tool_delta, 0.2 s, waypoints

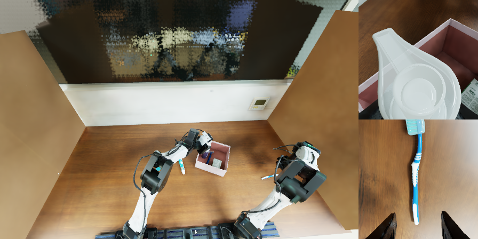R 614 801 356, 6 100 5, 23 3 -97, 40. L 196 775 522, 77 52 36, 43 -1 -90, 43. Camera 897, 1 71 70, 100 -1 0

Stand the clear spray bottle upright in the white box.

R500500504501501500495 L501500500501500500529
